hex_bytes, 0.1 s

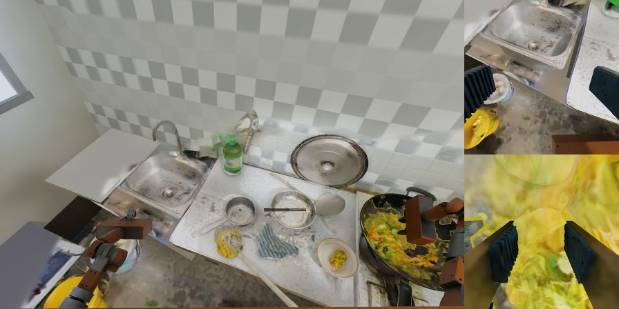R 690 841 438, 11 96 26, -31 28 -91, 38. L -375 813 461, 1 69 72, 100 0 -2, 88. Base. Camera 1017, 0 70 72, 100 0 0

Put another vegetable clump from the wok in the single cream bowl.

80C7EF7B2800800800974800800800800800800000800800800
